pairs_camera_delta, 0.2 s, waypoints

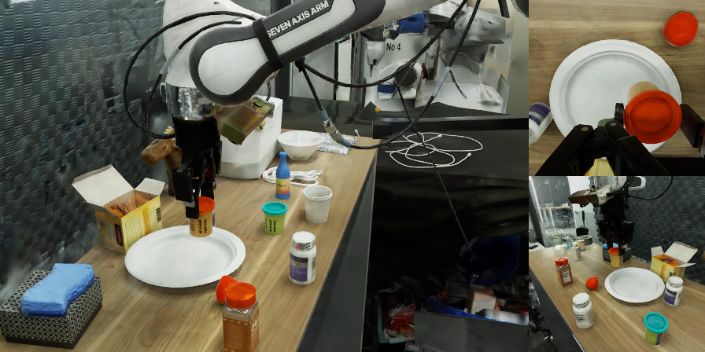R -107 49 945, -1 90 43, -32 41 -85, 51. Camera 569, 0 -92 -40

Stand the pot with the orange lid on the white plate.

position x=+9 y=-23 z=+34 rotation rx=-2.2 ry=-0.6 rz=-1.1 grip=-40
